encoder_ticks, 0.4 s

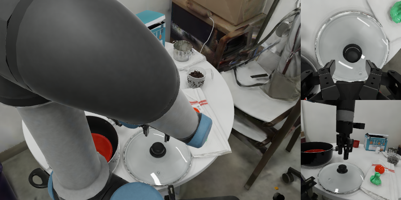R joints -226 -91 148 -147 -90 -11, 308 -127 124, 0 -1 -100, -57 -82 1, 60. Camera -199 30 851, 67 -18 -72, -26 -97 0
-521,1008,3733,378,1020,1926,60

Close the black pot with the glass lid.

-536,1038,3745,334,1023,1911,60
